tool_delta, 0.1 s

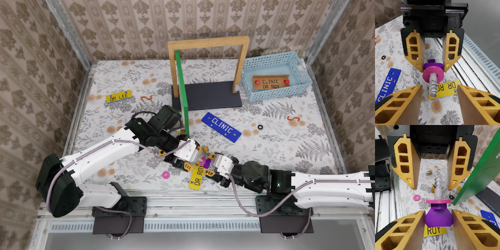R 47 786 292, -83 29 47, 42 -23 88, 33. L -1 767 300, 71 66 -23, -44 16 -89, 47. Camera 950, -3 87 49, 100 3 0

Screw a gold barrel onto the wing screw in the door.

R518519511498498480467 L474498482499486506501
